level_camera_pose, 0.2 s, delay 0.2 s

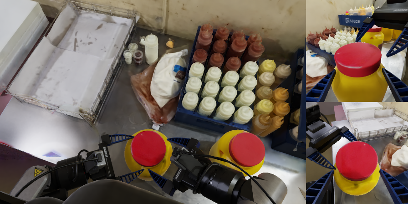R 27 680 125, -71 54 45, 53 -1 85, 102. L -57 711 137, 94 15 31, 31 1 -95, 102. Camera 925, 0 91 41, 100 0 0
R507670281429554545553499585102 L486678284594515531531501405102

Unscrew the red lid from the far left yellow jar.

R504671283429554545553500585102 L489678286594514531531500405098
